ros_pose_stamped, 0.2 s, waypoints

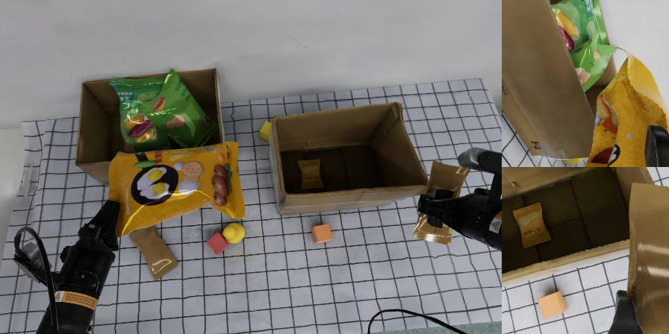R 281 -274 263, 45 -2 -89, -24 -96 -10, 50. L 308 261 246, 94 -15 -29, 24 -28 93, 5. Camera 176 45 759, 35 -3 -93, -6 -100 1
right_pose: {position: {x: 0.2810, y: -0.2743, z: 0.2632}, orientation: {x: -0.964, y: 0.131, z: -0.228, w: 0.019}}
right_gripper: {position: 0.0503}
left_pose: {position: {x: 0.3085, y: 0.2606, z: 0.2463}, orientation: {x: 0.670, y: 0.445, z: 0.439, w: 0.400}}
left_gripper: {position: 0.0050}

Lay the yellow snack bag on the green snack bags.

right_pose: {position: {x: 0.3125, y: -0.2565, z: 0.2485}, orientation: {x: -0.964, y: 0.126, z: -0.233, w: 0.017}}
right_gripper: {position: 0.0149}
left_pose: {position: {x: 0.3395, y: 0.2818, z: 0.2699}, orientation: {x: 0.666, y: 0.443, z: 0.442, w: 0.406}}
left_gripper: {position: 0.0024}
